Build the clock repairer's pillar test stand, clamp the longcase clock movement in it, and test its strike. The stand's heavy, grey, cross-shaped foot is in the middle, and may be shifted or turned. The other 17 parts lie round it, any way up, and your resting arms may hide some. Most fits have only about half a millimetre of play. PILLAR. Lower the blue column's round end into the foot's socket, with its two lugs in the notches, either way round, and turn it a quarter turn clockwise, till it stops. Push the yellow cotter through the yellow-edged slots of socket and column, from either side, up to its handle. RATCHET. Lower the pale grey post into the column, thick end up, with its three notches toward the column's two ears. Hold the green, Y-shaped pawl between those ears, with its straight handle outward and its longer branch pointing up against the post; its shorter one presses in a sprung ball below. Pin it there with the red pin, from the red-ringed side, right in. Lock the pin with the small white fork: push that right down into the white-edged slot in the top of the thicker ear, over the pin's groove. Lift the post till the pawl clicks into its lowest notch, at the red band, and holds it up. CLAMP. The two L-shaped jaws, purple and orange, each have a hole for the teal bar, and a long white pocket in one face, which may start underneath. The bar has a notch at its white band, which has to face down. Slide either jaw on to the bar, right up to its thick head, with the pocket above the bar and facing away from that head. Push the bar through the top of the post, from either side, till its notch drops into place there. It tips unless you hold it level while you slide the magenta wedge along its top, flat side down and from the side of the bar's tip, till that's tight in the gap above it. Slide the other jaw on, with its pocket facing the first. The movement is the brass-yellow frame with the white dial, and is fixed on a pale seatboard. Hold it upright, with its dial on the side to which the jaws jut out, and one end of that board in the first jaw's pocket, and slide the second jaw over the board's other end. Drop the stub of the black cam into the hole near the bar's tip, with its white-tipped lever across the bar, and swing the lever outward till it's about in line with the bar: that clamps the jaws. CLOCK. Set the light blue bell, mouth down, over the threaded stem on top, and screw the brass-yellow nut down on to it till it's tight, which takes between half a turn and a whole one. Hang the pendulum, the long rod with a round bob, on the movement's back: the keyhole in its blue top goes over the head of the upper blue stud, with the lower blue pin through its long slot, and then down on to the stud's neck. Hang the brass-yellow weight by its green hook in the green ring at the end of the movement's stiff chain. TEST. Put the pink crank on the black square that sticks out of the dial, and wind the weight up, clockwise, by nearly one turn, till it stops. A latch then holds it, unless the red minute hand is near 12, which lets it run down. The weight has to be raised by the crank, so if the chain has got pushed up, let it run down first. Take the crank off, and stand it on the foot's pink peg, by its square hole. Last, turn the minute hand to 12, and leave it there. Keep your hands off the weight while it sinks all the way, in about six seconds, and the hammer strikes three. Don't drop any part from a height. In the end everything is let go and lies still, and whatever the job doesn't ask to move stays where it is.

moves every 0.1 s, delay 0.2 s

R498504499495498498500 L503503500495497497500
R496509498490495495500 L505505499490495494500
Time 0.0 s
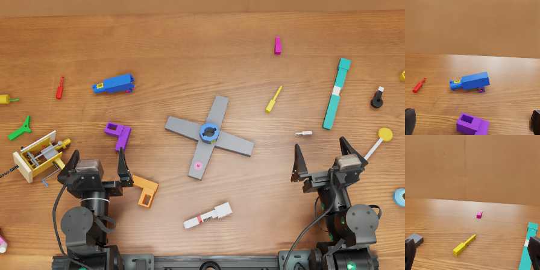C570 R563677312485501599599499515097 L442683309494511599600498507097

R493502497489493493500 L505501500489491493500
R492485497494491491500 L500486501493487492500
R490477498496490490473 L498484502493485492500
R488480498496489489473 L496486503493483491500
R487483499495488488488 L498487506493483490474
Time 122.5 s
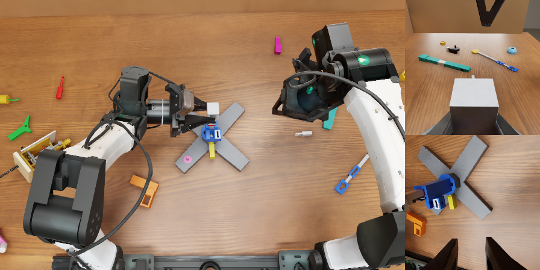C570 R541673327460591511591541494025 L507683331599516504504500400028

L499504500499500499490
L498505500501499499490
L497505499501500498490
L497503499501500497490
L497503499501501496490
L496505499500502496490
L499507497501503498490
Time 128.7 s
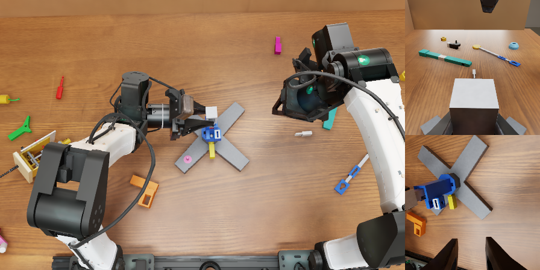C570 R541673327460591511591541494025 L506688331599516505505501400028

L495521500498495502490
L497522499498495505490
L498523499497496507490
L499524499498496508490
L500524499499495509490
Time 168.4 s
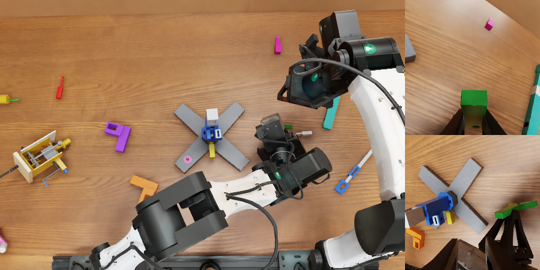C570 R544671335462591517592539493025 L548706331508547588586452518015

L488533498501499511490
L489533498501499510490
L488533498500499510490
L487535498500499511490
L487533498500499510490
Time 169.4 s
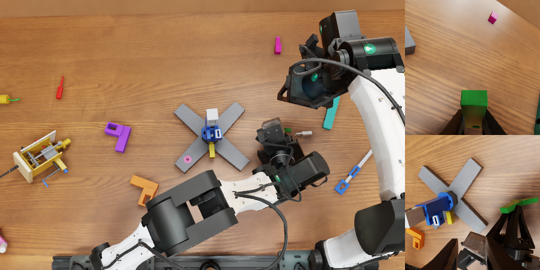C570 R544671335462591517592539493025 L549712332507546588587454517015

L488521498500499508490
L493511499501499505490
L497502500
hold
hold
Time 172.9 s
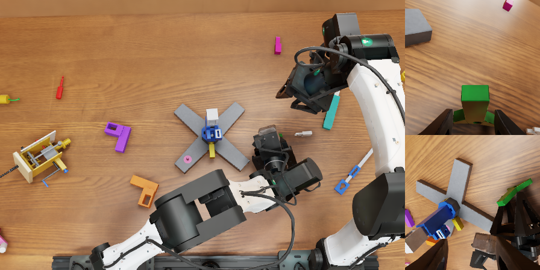C570 R547680337458590509581542458042 L546721330503548588591462517036

R501526492479521507500 L494481473498499501500
R501526491479521507500 L494470474497499498500
R502526491479521507500 L491461485494499495500
R502525490479520506500 L486462492491499496500
R501525490479520506500 L481468494487501497500
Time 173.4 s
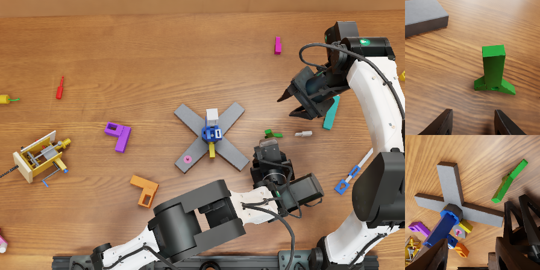C570 R549688337453588502563535431042 L543721321500552585595473517036

R501525489479520506500 L480473494484502497500
R501524489479520506500 L472473496481503496500
R501522489479520506500 L467473497480504495500
R499517490483515505500 L476477498484504495500
R499516490484514504500 L476479497485506495500
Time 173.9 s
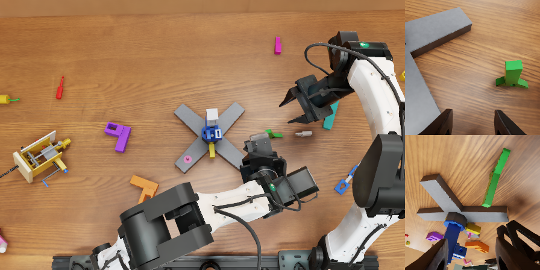C570 R551696336447585495542521411042 L533712317499567574596481519036

R499517489484514504500 L471481495483508495500
R500517489484513504500 L470481496484507495500
R495520488486511503500 L471477498485508493500
R490522488489508503500 L469478496485509492500
R487521487490506503500 L467480495485509492500
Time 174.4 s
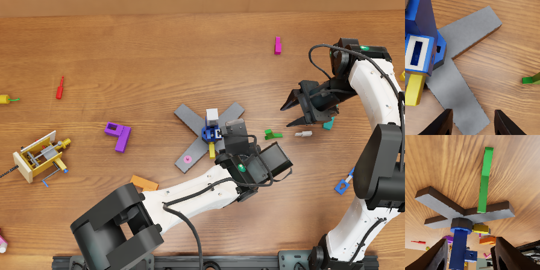C570 R552700335443582492525508403042 L521706316504581558596482519036

R488516487491504502500 L467478496487510490500
R491511488492502502500 L467479495487511488500
R492508489494501502500 L466480495487512488500
R492507489494500501500 L468479495489512486500
R493507489495499501500 L469478494491513483500
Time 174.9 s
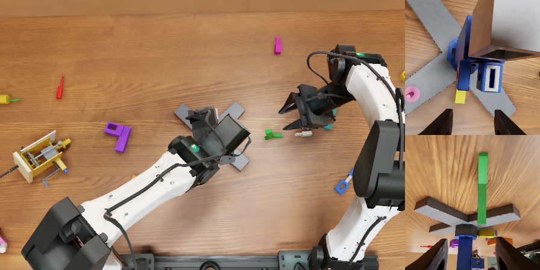C570 R551704335441581492517503402042 L505699317514590542596477517036

R493507489495499501500 L471479493492513483500
R494506491496499501500 L472478494494513481500
R496504494497499501500 L475478494496514479500
R498501497 L480479493498513480500
L485479493501512480500
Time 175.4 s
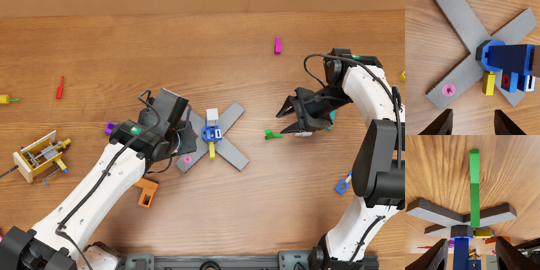C570 R550706333441580489518500402042 L488694318531590530592463515036

L489479493502511480500
L490480493503509481500
L493481493503509483500
L498483493504507487500
L499484495505506488500
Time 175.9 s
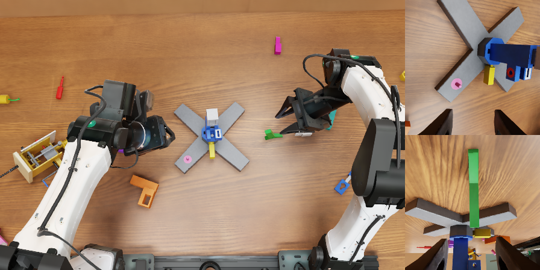C570 R549706333440579489518499402042 L478690318550583524584447510036

L499484495505505488500
L496484496505503487500
L496484496505503487500
L497484495505503488500
L497484496505503488500
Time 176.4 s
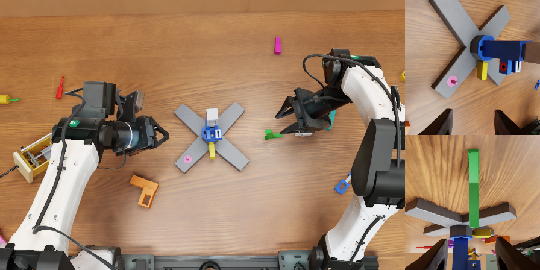C570 R549706333440579489518499402042 L476689318560577524578438506036

L500485495505503490500
L502487495504503492500
L503488495503502494500
L502489496503501495500
L501489496502501495500
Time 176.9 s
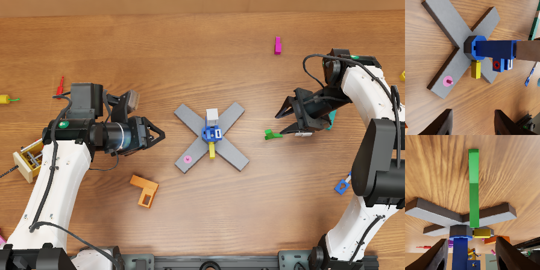C570 R549706333440579489518499402042 L474687317566571524573432503036

L501489496503501495500
L501491498503501496500
L501494499502500498500
L501497499
hold
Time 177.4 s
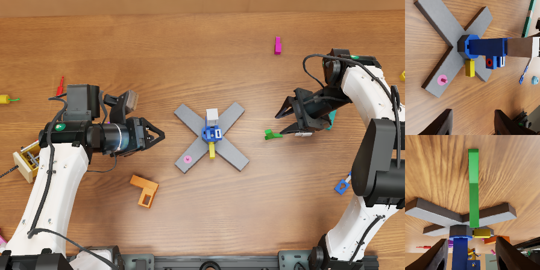C570 R549706333440579489518499402042 L474685317568568525571429501036

hold
hold
hold
R495507498
R490513497
R490513495
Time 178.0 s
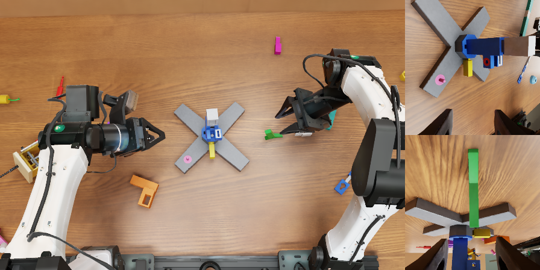C570 R549706333440579488518499402042 L475684316569568526570429500036

R491511497
R493510499
R493510499
R493509499
R496507499
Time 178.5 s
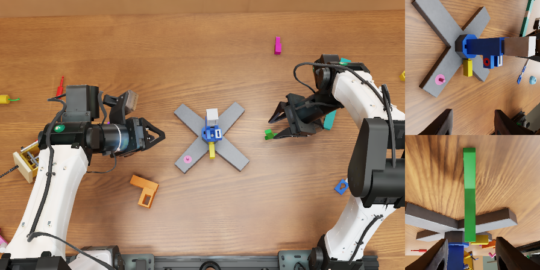C570 R545711331441579487520499402042 L475684316569568526570429501036

R496507499
R496508500
R494509500
R496508500
R497505499
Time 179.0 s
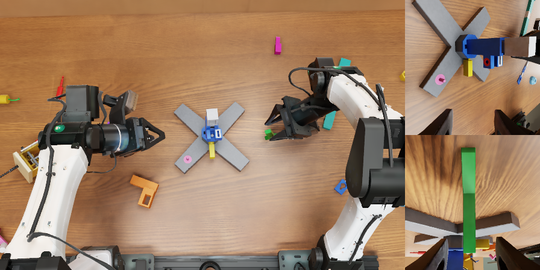C570 R543713331441580487520499402042 L475684316569568526570429501036

R499503500
R499502501
R500502501
hold
hold
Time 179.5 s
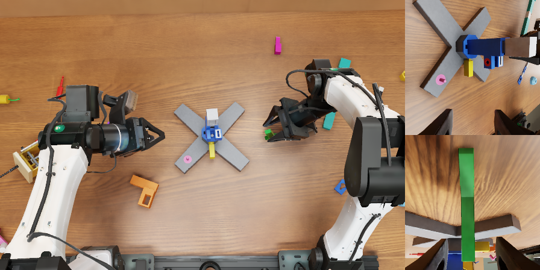C570 R543715330441579487519499402042 L474684316569568526570429501036

hold
hold
hold
R500500500500500500460
R500499501500500500460
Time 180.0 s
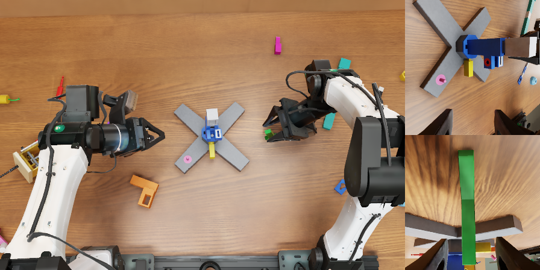C570 R542715330440579488518498402042 L474684316569568526570429501036

R500499501500500500485
R500500500500500499492
R500500500500500499492
R500500500500500500492
R501493500
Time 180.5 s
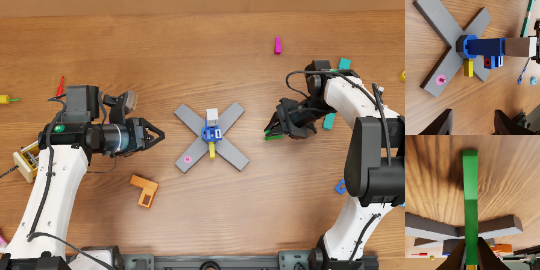C570 R542715330440579488518498402009 L474684316569568526570429501036

R501487500501499500492
R501481502
R501476504503499500492
R501477509505499500492
R501480510507499500492
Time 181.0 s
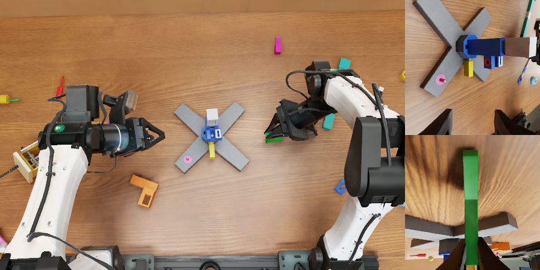C570 R542715329440579485518495402009 L474684316569568526570429501036

R500483509507499500492
R501483508506499500492
R501483508506499500492
R501483508506499500492
R501486508506499500492
